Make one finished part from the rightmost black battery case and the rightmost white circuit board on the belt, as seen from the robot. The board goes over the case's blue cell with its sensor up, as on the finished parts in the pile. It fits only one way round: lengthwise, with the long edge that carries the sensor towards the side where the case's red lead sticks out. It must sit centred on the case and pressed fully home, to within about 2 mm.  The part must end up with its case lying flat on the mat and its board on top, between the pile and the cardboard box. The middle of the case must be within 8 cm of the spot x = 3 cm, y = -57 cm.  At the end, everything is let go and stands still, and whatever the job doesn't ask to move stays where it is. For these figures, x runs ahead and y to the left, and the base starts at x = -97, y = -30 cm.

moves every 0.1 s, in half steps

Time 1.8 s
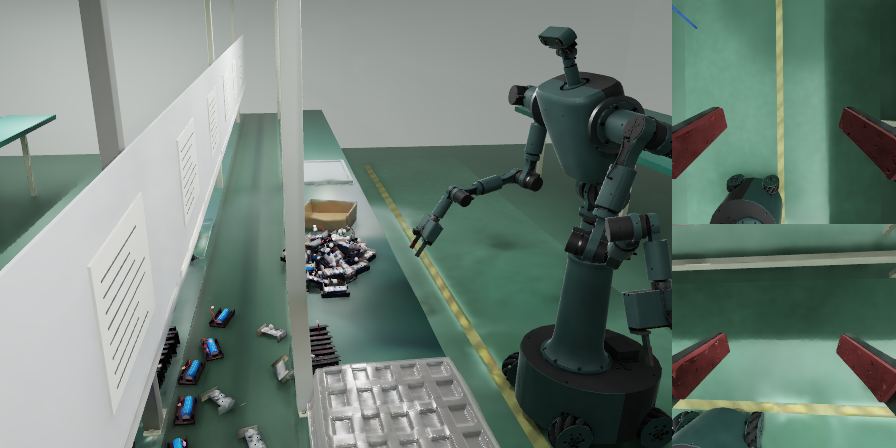C521 R580739805449586490489505599086e688667830 L681680519512593464401507487086e677656606 E500540

L527496548521468519500e455472491
L515500538516478514500e467478493
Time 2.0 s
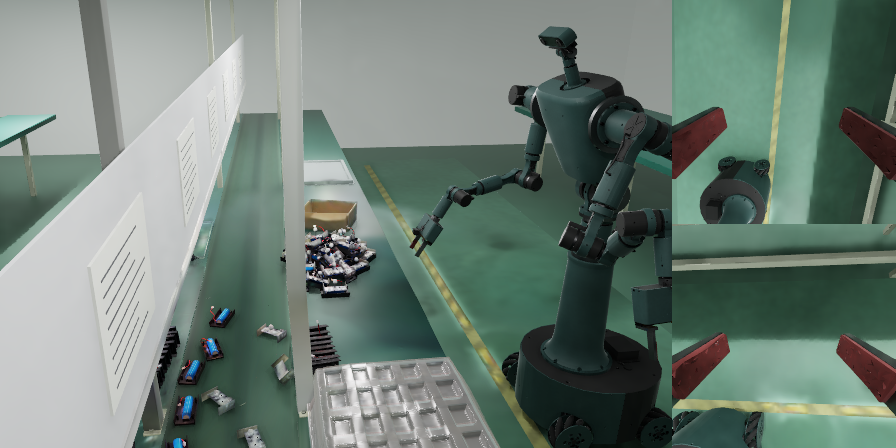C521 R580739805449586490489505599086e688667830 L684680524509596472403502477086e673653605 E500540

L505500523509488509500e480488497
L501498508503494505500e492494497
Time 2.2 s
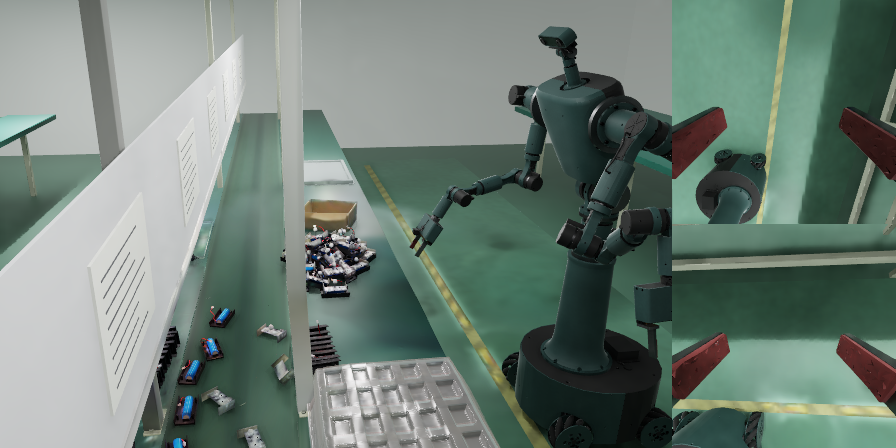C521 R580739805449586490489505599086e688667830 L685681526508596475403501474086e672652605 E500540

hold
hold
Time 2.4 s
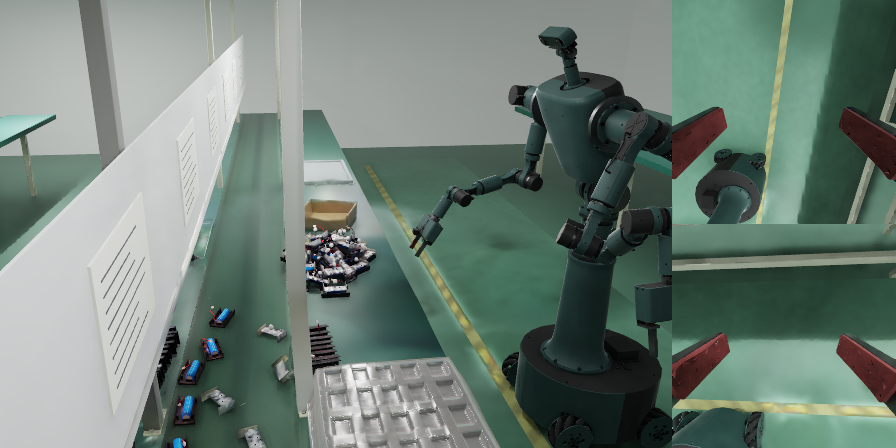C521 R580739805449586490489505599086e688667830 L685680526507597475404501473086e671652605 E500540

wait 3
B504502495
B509505490
B513506486
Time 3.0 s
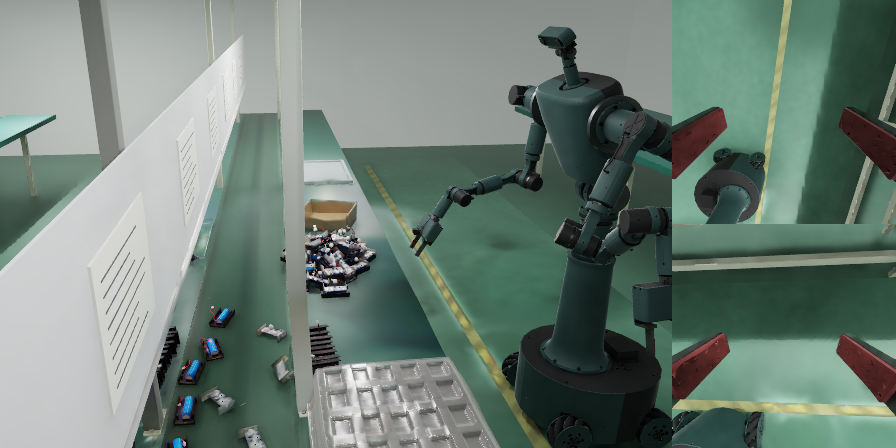C521 R580739806449586491490505599086e688667830 L682680526507597475403500474086e669652605 E500540

B516508483
B517508482
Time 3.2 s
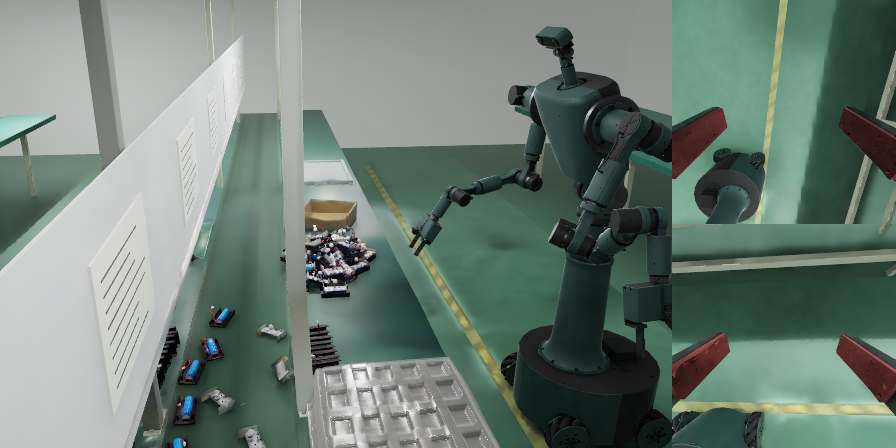C521 R579739807449586492491505600086e687667829 L677680526507597475403500476086e665652605 E500540

B517508482
B517508482
